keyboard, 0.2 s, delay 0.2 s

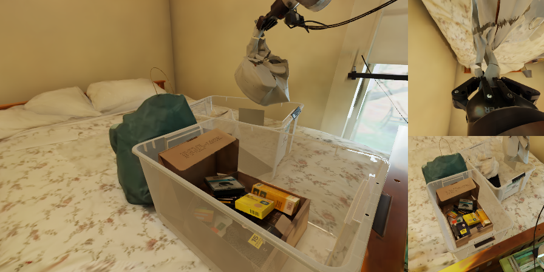R 251 -45 1060, -52 65 56, -74 0 -68, 13. Camera 441, 0 42 91, 100 1 0

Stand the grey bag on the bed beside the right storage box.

> a1 f2 x13
